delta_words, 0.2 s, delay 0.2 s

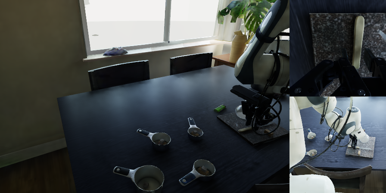R 448 446 615, 1 100 1, -33 0 94, 32. Camera 483, 0 45 89, 100 0 0

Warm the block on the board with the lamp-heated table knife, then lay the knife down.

R left 4 down 4 away 5 tipleft 1 close 1
